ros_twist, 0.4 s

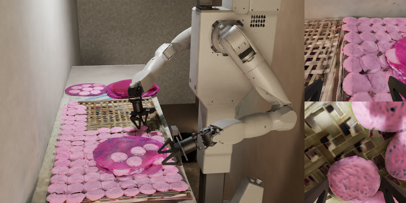R 398 -167 43, -18 10 -98, 53 85 -1, 72. L 361 474 179, 92 4 -38, 4 -100 0, 89. Camera 547 1796 909, -10 -93 -34, -99 11 0

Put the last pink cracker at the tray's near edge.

right_twist: {linear: {x: 0.019, y: 0.111, z: 0.071}, angular: {x: 0.00, y: -0.01, z: -0.11}}
right_gripper: {position: 0.090}
left_twist: {linear: {x: 0.000, y: 0.000, z: 0.000}, angular: {x: 0.00, y: 0.00, z: 0.00}}
left_gripper: {position: 0.089}
